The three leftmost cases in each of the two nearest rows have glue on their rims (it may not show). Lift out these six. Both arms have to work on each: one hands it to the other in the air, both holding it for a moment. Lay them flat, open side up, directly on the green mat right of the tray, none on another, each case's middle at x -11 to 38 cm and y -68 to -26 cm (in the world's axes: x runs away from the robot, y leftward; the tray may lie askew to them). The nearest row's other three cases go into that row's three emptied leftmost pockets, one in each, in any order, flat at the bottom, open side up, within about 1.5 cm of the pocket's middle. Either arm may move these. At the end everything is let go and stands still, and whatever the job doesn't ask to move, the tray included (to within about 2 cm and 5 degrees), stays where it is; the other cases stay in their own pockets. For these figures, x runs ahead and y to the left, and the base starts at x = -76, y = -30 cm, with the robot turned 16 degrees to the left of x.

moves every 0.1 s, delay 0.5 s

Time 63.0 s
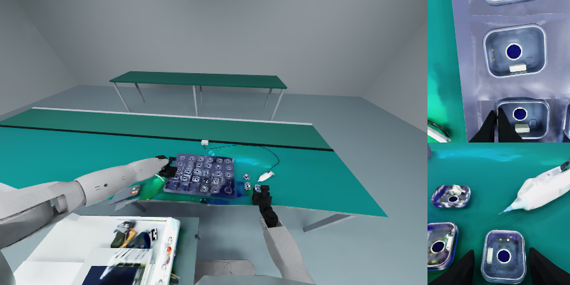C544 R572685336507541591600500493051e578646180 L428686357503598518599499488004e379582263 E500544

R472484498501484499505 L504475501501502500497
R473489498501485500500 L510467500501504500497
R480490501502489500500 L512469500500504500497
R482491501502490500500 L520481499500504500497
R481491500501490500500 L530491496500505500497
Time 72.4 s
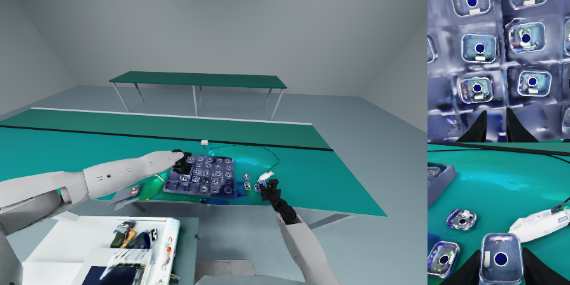C544 R579673338491540591599500510039e592644180 L455669353505598517598499481018e382578270 E500544

R503515500500501499500 L494515496498499501500
R503516500 L495514498
R503515500499502499500 L496512498
R502511500e493502502 L500510498
R500508501 L500509499500499500500
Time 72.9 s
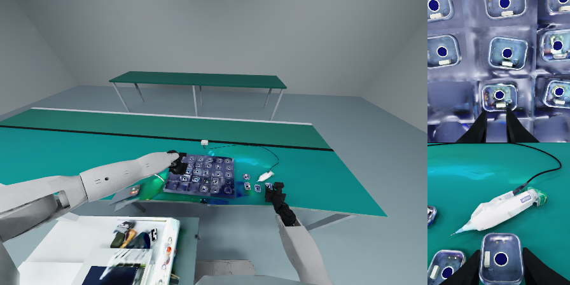C544 R588679336506540592600501493039e585645178 L448672355504598519599499486018e380580267 E500544

R500507501 L499508499
R502508501500501500500 L498509499
R502509500 L498508499
R502506500 L499507499
R502505500 L500505499
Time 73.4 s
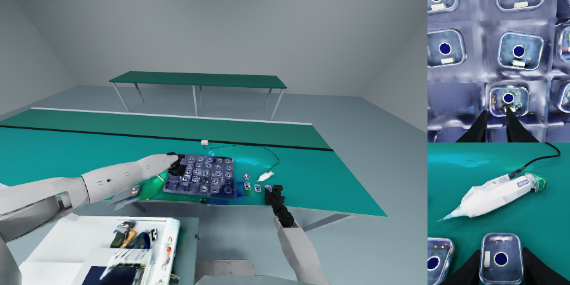C544 R589685335508541591600500491039e583645179 L446677354503598518599499488018e381581267 E500544

R501505499 L500504499
R501505499 L500503499
R502504499 L500503499
R502504499 L500503499
R501504499 L500503499
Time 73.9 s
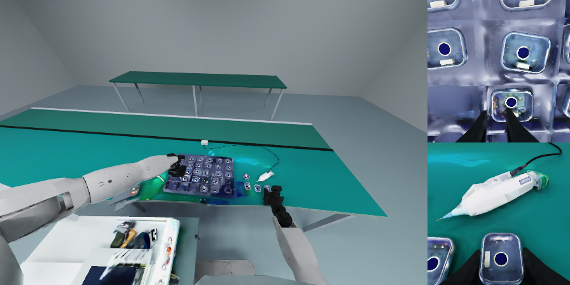C544 R589687336508539592600501491039e582646179 L445679354503598518599499488018e381582267 E500544

R501504499
R501503499
R500502499
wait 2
L509503498500500500494
L517506496500500500494
L518513496
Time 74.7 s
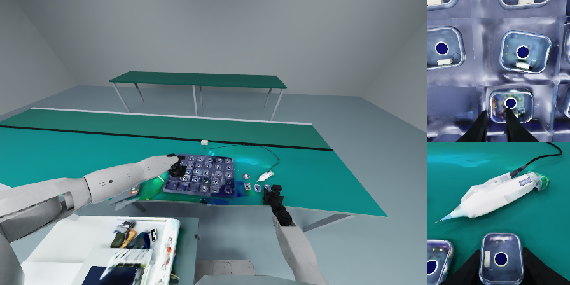C544 R589687337509539591600500491039e582646180 L445679354503598518599499488018e382582267 E500544

L513519496
L509514497
L508506498
L511500499e504508500
L514499500e505508501
L509490498
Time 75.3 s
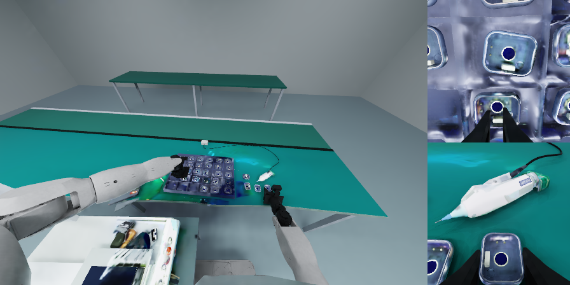C544 R589687337509539591600500491039e582646180 L450682354503598518599499488012e384584269 E500544

L504481496
L491477500
L476477506
L475488507
L484500503
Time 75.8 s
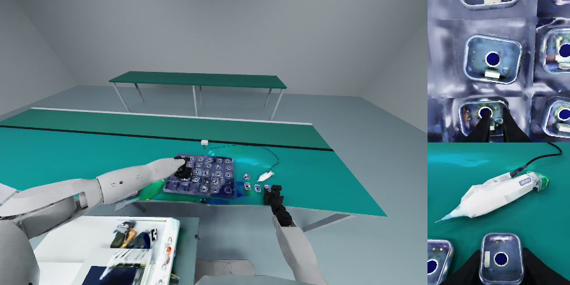C544 R589687337509540591600500491039e582646180 L453684354502598518599500489012e385587269 E500544

L494506500
L498508498
L497508498
L496507500
L498504500
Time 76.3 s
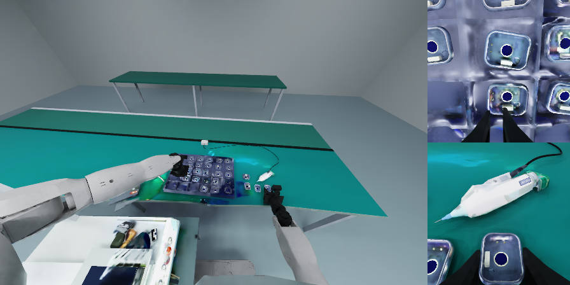C544 R589687337509540591600500491039e582646180 L448677354503598518599500489012e382583267 E500544

L499502499
hold
hold
L503502500500505500500
L504503501500509500500
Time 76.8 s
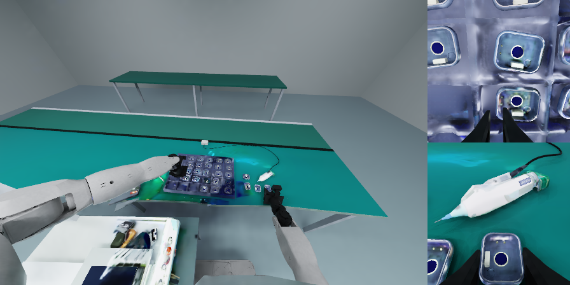C544 R589687336509540591600500490039e582646180 L447679354503598518599499489012e382584267 E500544

L503505501499506500500
L501506501
L500505501
L501506501
L500507501
L501507500
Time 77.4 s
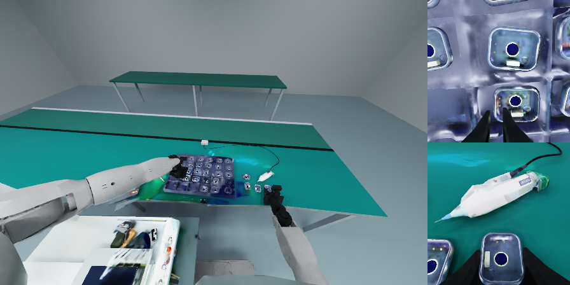C544 R589687336509540591600500490039e582646180 L447681353504598518598499482012e382584267 E500544

L501508499
L500508500
L500507501
L500505500
L501502500
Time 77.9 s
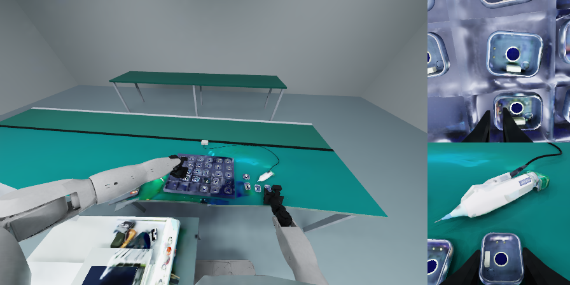C544 R589687336509540591600500490039e582646180 L447683354504598517598499481012e383585268 E500544

hold
hold
R500501500500501500514 L498501501501499500489
R500500500500501500513 L495501501501498500489
R499484501501497500509 L495500499
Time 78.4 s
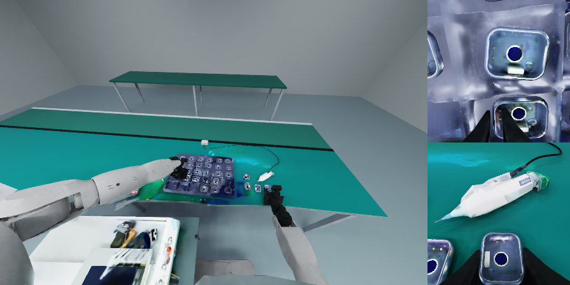C544 R589687336509540591600500490039e582646180 L447686354504598517598499481012e384586268 E500544

R497467501501494500500 L497500497
R499466501501495499500 L497500497
R492470501502492499500 L498497498
R479474499501487500500 L499493500
R478479498500487500500 L499493501
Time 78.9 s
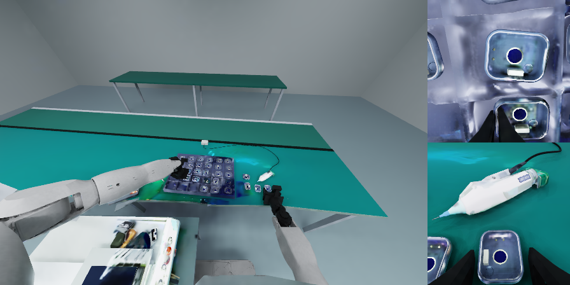C544 R589687336509541591600500490050e582646180 L447686354504598518598499482004e384586268 E500544

R475483499501487499508 L499491502
R469488499501486499508 L498489502
R468491498501487500500 L499488502
R470492499501488500500 L502479501500502500497
R467492499501487499500 L506471499500504500497
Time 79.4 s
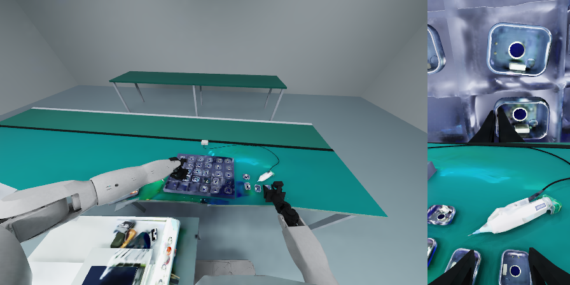C544 R584674336494540591600500506050e589644178 L447685353504598518598499482004e383586267 E500544

R469492499501487499500 L508470501500504500497
R472491500501488499500 L518479500501505500497
R470492500501488499500 L529488496501506500497
R469492500502487500500 L536492493500506500497
R468491500502487500500 L540495491499507499497
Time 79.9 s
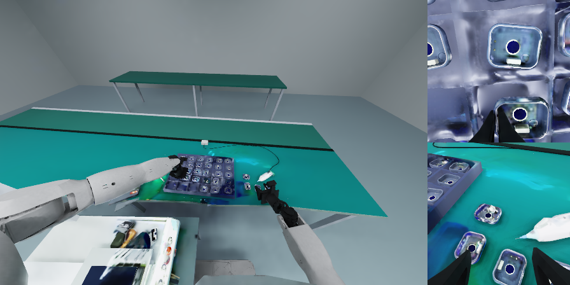C544 R568671333474541587596501528057e597642179 L448680353504599517598499481004e382584267 E500544

R470491501502487499500 L541497491499507499497
R469492501501487500500 L538497492500506500497
R470492501501487500500 L539496493500506500497e515499517
R469493501501487499500 L541495493500507499497e516498519
R470493501502488499500 L540492497501506499497
